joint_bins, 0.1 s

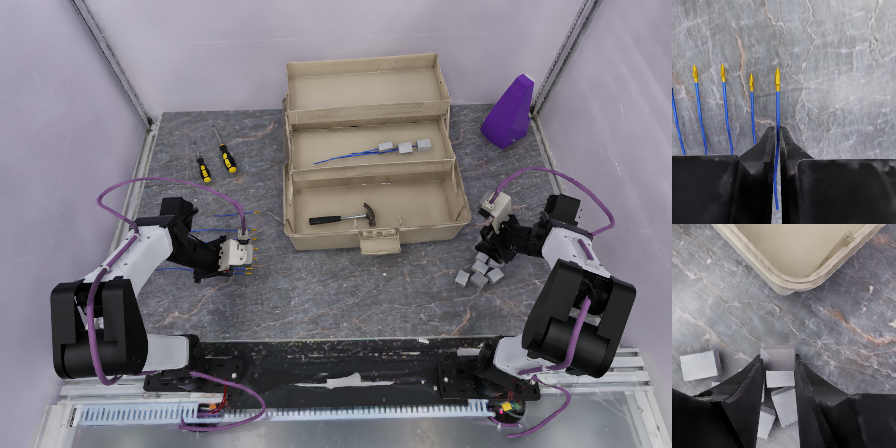R joints -24 82 43 -30 -47 -69, 294 -320 73, 51 58 -63, 79 -61 8, 24. L joints 5 77 41 -50 35 93, 219 253 57, 10 -57 -81, -99 -4 -10, 2. Camera -166 -18 943, 50 3 -86, 2 -100 -2

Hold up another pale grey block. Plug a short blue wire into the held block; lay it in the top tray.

128 128 128 128 128 128 0 128 128 128 128 128 128 0
